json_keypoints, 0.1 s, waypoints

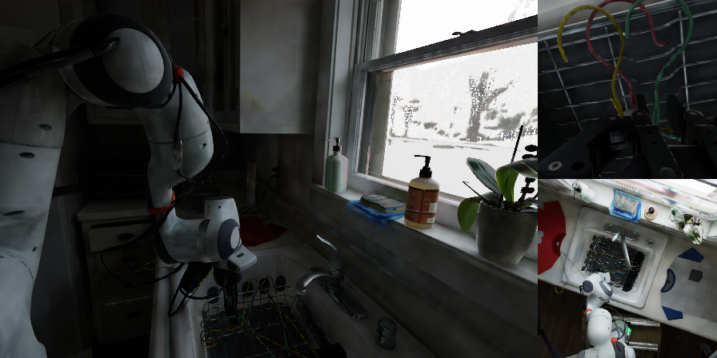R 424 138 -22, 9 -10 -99, 49 87 -4, 24. Camera 130 -426 517, 56 80 -22, 82 -57 3
{"arm": {"points": [413.3, 150.4, 96.9, 412.8, 119.3, -21.1, 434.5, 157.5, -23.1]}}

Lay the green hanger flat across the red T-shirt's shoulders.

{"arm": {"points": [413.1, 150.4, 96.8, 418.7, 129.7, -21.6, 428.6, 147.1, -22.5]}}
